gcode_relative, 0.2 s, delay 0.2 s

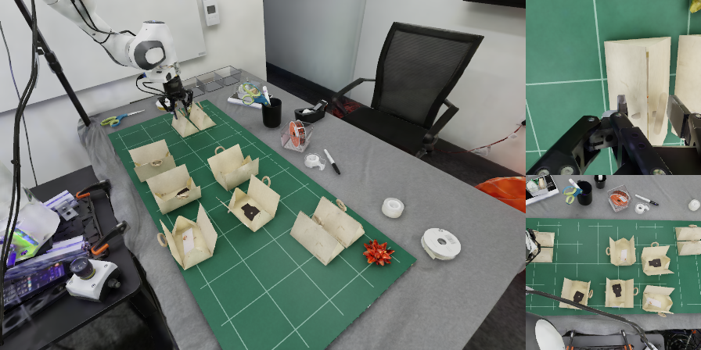R 558 300 74, 0 0 -100, 100 -9 0, 43. Camera 270 -725 627, 40 62 -68, 81 -59 -5

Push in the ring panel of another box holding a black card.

G91 G1 X-11.3 Y-14.7 Z30.2 A0.2 B-0.2 C2.6 S46.1
